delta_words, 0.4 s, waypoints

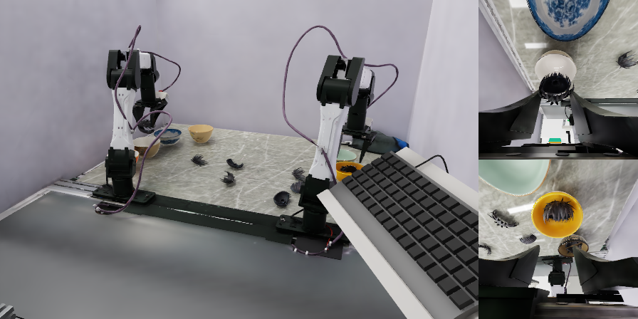R 366 470 1127, 1 100 2, 87 0 -50, 77. L -372 453 1416, 1 100 3, 94 0 -34, 61. Camera 592, 0 40 92, 100 0 0

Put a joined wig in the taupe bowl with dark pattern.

R right 0 tipaway 0 open 1 L left 2 up 2 near 7 tipnear 2 ccw 1 close 7
